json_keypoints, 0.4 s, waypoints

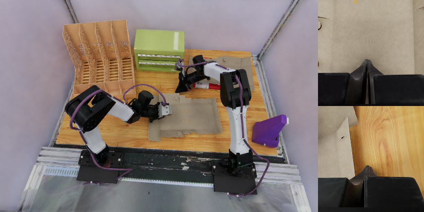R 413 -37 26, -12 84 -53, 94 -7 -33, 0. L 248 26 21, 23 -80 -55, -97 -12 -23, 0. Camera -197 22 895, 50 3 -87, 7 -100 0
{"right": {"points": [428.2, -137.8, 89.6, 403.9, -36.5, 29.2, 422.7, -37.8, 22.6]}, "left": {"points": [220.1, 122.1, 87.2, 238.4, 24.7, 18.8, 257.7, 27.2, 23.3]}}

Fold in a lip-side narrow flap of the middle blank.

{"right": {"points": [406.6, -142.9, 91.6, 382.4, -41.6, 31.1, 401.3, -43.0, 24.6]}, "left": {"points": [216.3, 124.0, 83.5, 233.4, 28.6, 12.1, 252.8, 31.1, 16.2]}}
